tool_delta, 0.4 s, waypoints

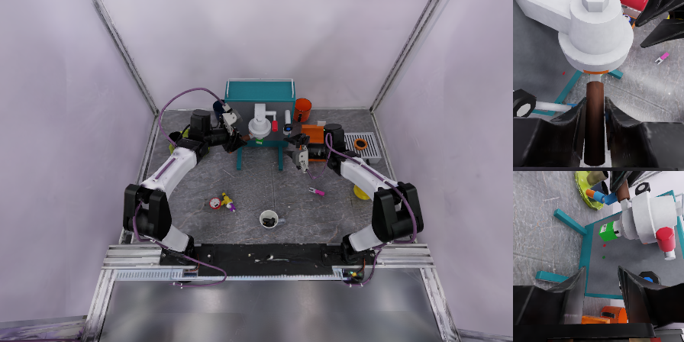R 104 749 535, -94 26 23, -9 -82 56, 45. L -62 730 556, 82 35 44, 47 0 -88, 22. Camera 951, -1 87 50, 100 1 0

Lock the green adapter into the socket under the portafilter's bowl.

R500500500500499499501 L509501496499502501478
